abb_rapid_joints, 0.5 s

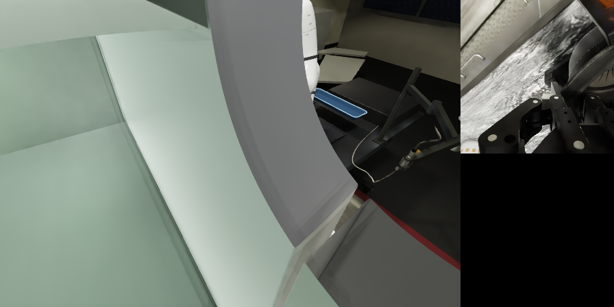R joints -57 16 20 -134 -53 169 59, 497 -320 293, 27 -29 -92, 74 67 1, 20. Camera 886 615 957, -45 -61 -66, -80 60 0
MoveAbsJ [-56.9,15.8,20.0,-134.0,-53.5,169.2,59.5], vmax, fine, tool0;
g_MoveTo 19.5;

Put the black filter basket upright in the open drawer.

MoveAbsJ [-63.0,4.5,25.1,-144.5,-39.5,171.0,46.2], vmax, fine, tool0;
g_MoveTo 0.2;
